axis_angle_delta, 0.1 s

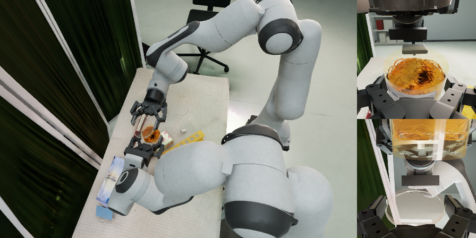R 542 31 314, 1 100 -6, -100 1 1, 81. L 526 20 214, -3 -98 -19, -100 2 1, 78. Camera 319 378 1002, 12 -51 -85, -97 -24 0

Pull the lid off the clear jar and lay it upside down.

right position: -0.9 0.2 0.4; rotation: -0.79 0.27 -0.54 0.9; gripper: 4.1
left position: 0.5 0.1 -0.2; rotation: 0.12 -0.20 0.97 0.5; gripper: 3.8
